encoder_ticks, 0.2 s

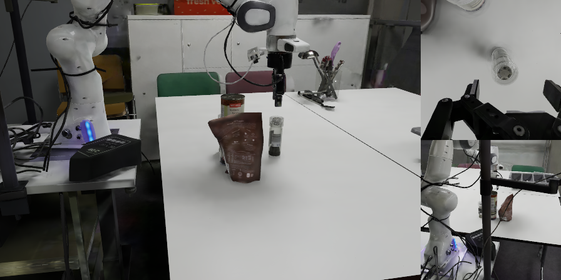R joints -17 23 3 -106 0 130 1, 620 -155 181, 1 0 -100, 25 97 1, 87. Camera 246 -1190 465, 14 92 -36, 99 -15 -1
1852,2312,2086,839,2048,3529,2057,87

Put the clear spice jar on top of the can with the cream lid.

1856,2320,2086,851,2040,3517,2071,87
